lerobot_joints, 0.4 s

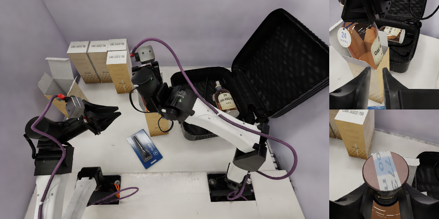R joints 64 102 115 -34 49 11, 311 63 396, 95 22 -23, 25 -96 10, 33. L joints 2 30 46 -4 60 -9, 177 165 377, 52 -85 11, -85 -53 0, 18. Camera -108 10 852, 52 -2 -85, -1 -100 1
{"right_j1.pos": 64.1, "right_j2.pos": 102.2, "right_j3.pos": 114.9, "right_j4.pos": -34.0, "right_j5.pos": 49.2, "right_j6.pos": 10.8, "right_grip.pos": 35, "left_j1.pos": 1.5, "left_j2.pos": 30.2, "left_j3.pos": 45.5, "left_j4.pos": -3.8, "left_j5.pos": 59.6, "left_j6.pos": -9.3, "left_grip.pos": 19}

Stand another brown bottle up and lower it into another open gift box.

{"right_j1.pos": 64.1, "right_j2.pos": 102.5, "right_j3.pos": 115.5, "right_j4.pos": -34.3, "right_j5.pos": 49.2, "right_j6.pos": 10.8, "right_grip.pos": 0, "left_j1.pos": 1.5, "left_j2.pos": 30.2, "left_j3.pos": 45.5, "left_j4.pos": -3.8, "left_j5.pos": 59.6, "left_j6.pos": -9.3, "left_grip.pos": 19}
